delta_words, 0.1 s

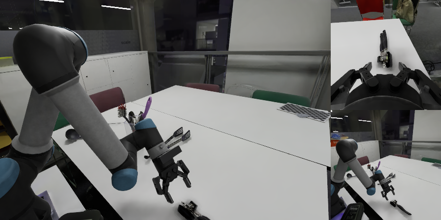R 23 520 398, 44 74 -51, -76 0 -65, 85. Camera 587, -3 41 91, 100 6 0

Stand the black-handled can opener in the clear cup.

R right 21 down 34 near 22 tipaway 0 open 1
